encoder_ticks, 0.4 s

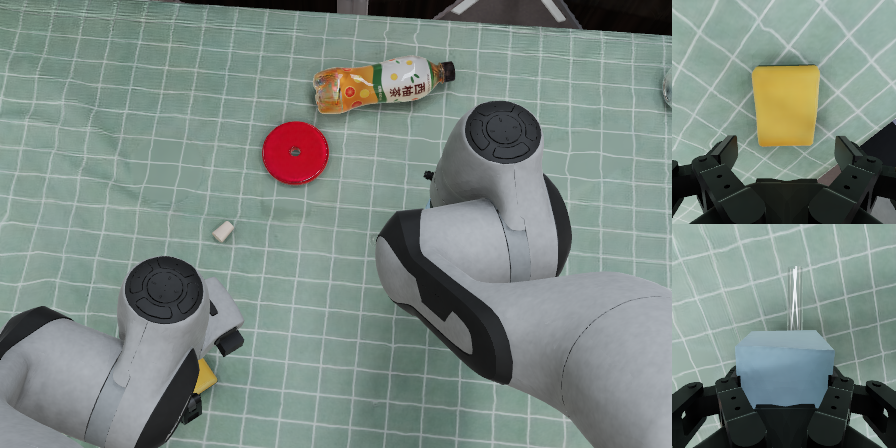R joints 11 14 7 -131 0 145 76, 503 -90 96, -2 2 -100, -97 24 2, 60. L joints 15 -13 -21 -169 10 145 -10, 281 255 78, -17 19 -97, -76 -65 1, 85. Camera 217 26 1088, 27 3 -96, 11 -99 0
2169,2210,2122,556,2047,3694,2914,60,2213,1901,1813,129,2160,3699,1940,85

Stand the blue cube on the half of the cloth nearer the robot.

2211,2155,2149,466,2019,3736,2929,20,2213,1901,1813,129,2160,3699,1940,85
